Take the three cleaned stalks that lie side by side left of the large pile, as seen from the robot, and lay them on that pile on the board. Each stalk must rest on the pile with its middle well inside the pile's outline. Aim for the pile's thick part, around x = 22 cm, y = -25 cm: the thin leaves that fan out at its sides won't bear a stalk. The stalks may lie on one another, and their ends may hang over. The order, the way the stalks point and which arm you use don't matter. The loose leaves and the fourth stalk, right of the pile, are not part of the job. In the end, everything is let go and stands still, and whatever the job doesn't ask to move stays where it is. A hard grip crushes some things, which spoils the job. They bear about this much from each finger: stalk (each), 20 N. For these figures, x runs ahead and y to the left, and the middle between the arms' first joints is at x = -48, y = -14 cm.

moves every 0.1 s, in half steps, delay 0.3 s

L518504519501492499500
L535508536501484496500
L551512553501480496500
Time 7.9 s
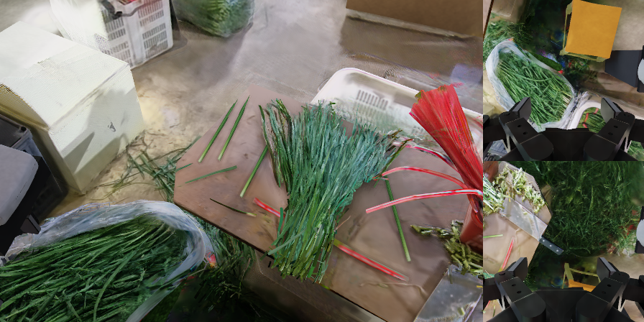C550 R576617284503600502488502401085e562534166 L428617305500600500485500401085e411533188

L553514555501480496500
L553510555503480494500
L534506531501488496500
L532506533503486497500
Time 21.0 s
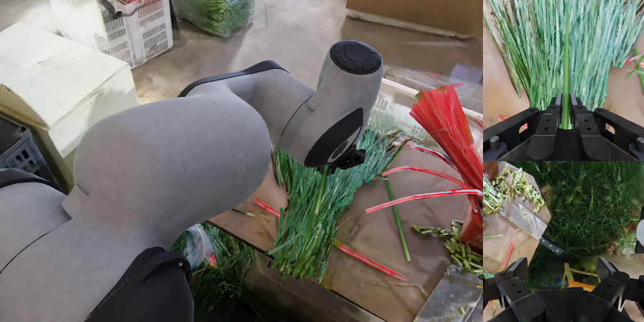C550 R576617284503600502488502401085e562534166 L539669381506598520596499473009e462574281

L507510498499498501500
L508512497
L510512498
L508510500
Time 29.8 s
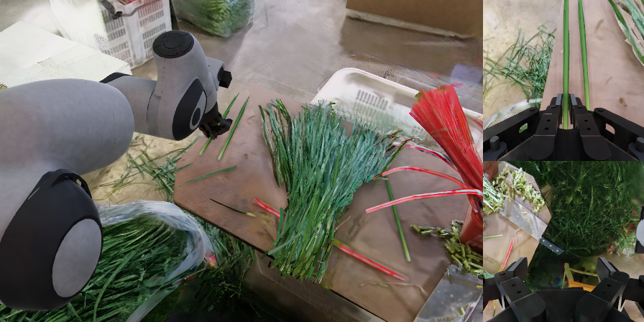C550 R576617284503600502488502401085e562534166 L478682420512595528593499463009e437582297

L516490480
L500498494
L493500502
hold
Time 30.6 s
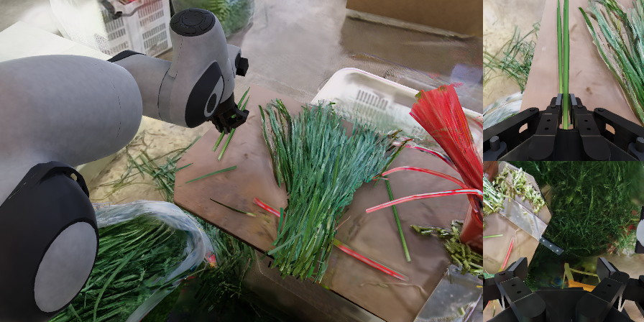C550 R576617284503600502488502401085e562534166 L486671413511596526594499465009e441572292

L519494482500498500500
L538488467
L555482453499496501500
L552484453
L545488457497496503500
L545492457
L549490456497496503500
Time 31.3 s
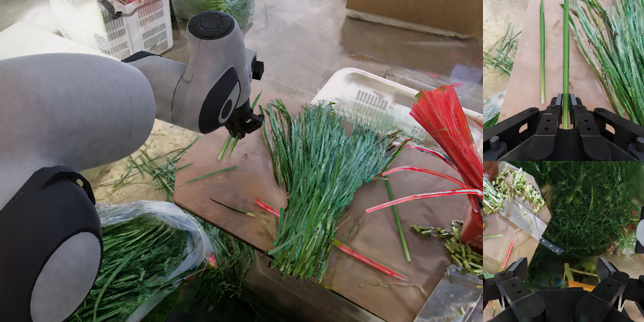C550 R576617284503600502488502401085e562534166 L495668406511596525594498467009e444568289

L549492456
L549492456497496503500
L548496457
L548496457499496501500
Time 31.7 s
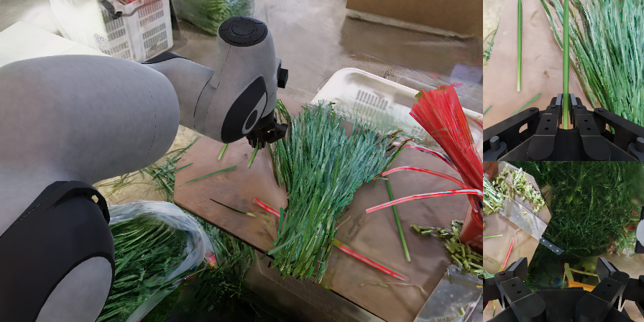C550 R576617284503600502488502401085e562534166 L506666397510597523595498468009e448565285

L549498456499494501500
L549500456
L548502457497496503500
L548506457
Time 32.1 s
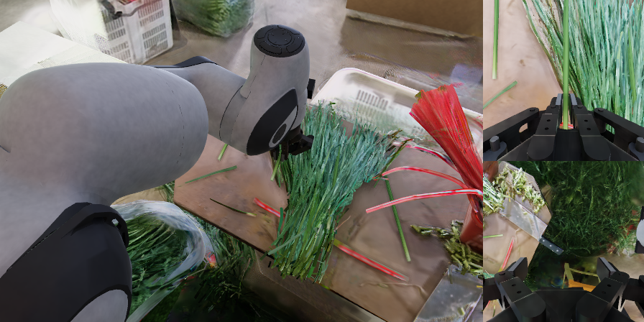C550 R576617284503600502488502401085e562534166 L517666387509597522596498471009e453563281

L545510460499496501500
L544510464
L528508479500498503500
L518514487
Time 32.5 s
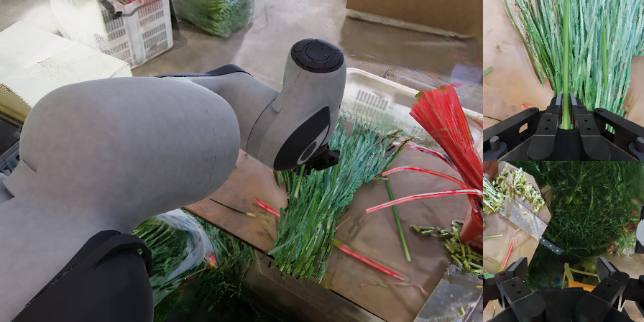C550 R576617284503600502488502401085e562534166 L528666378507598520596498473009e457563277

L514518491
L519522488
L517516491
L511510494
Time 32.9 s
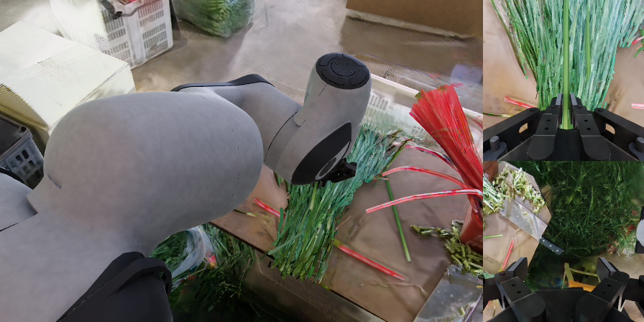C550 R576617284503600502488502401085e562534166 L533669373506598520597499474009e460563275

L508508497
L510510495
L510510495
L508510497500498500500
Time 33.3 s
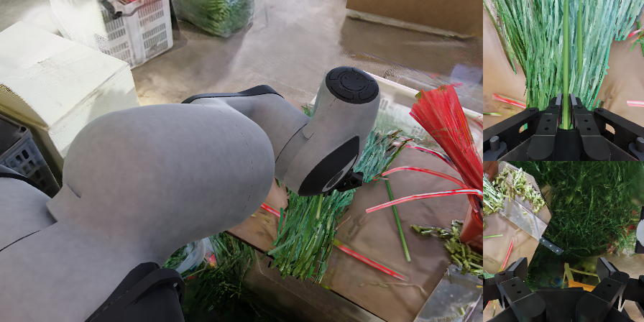C550 R576617284503600502488502401085e562534166 L536672370506598520597499474009e462565275

L507508498
L504504501
hold
hold
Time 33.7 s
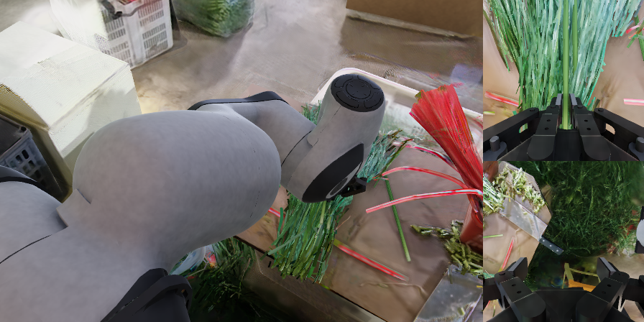C550 R576617284503600502488502401085e562534166 L538674369506598519597499474009e463566275

hold
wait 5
L500500500500500500515
L500500500500500500515
L499494501500500500511
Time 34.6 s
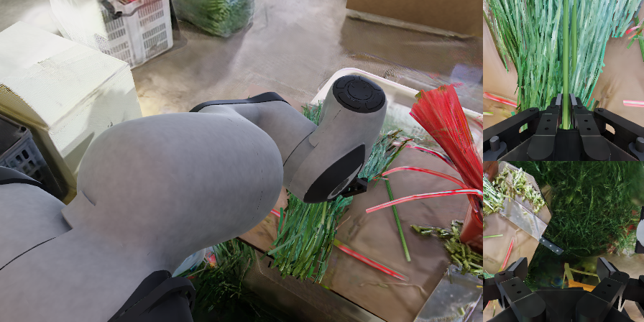C550 R576617284503600502488502401085e562534166 L539674369506598520597499475009e464566275

L499488501
L488474513
L477464522
L460466540503502500500
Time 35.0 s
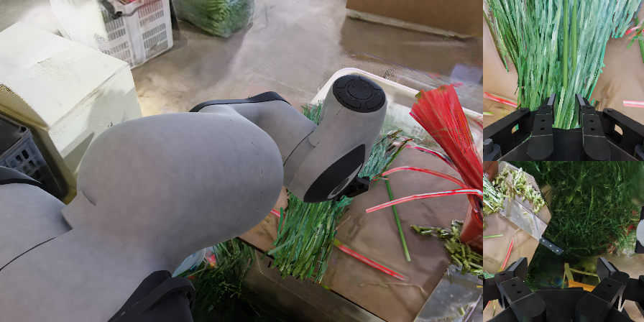C550 R576617284503600502488502401085e562534166 L539674369506598520597499475024e463566275

L454476547504502498500
L462488538
L462492538506502497500
L461492542506504497500
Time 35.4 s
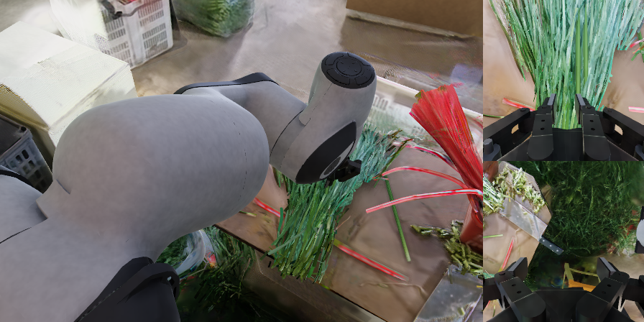C550 R576617284503600502488502401085e562534166 L533667375506598521597500474024e461564276

L451494550506502497500
L450498551504502498500
L457500553506504497500
L459504550506502497500
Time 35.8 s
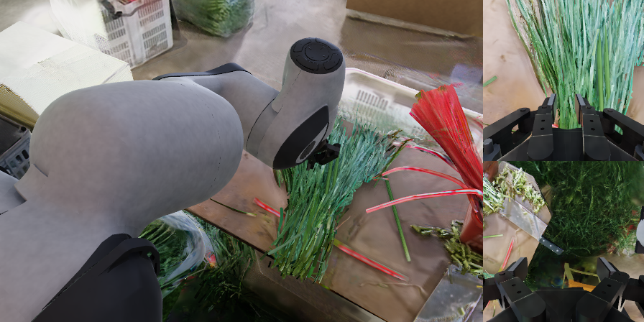C550 R576617284503600502488502401085e562534166 L524666384507597525596499473024e457564278

L454506553506502497500
L455506551
L459508550504502498500
L458512551506504497500
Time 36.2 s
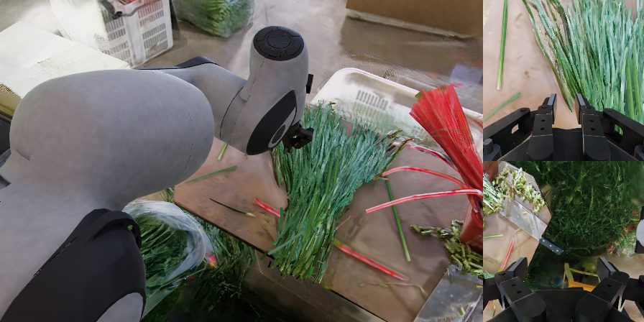C550 R576617284503600502488502401085e562534166 L516666394509596528596499473024e454566282

L455514551506504497500
L455516551504502496500
L458518551504502498500
L462522549506504497500
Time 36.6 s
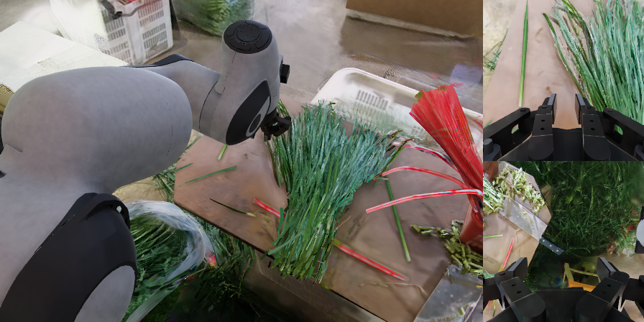C550 R576617284503600502488502401085e562534166 L505668406510594531596500471024e450570287

L465524544506502497500
L476514529
L485514519
L491516516
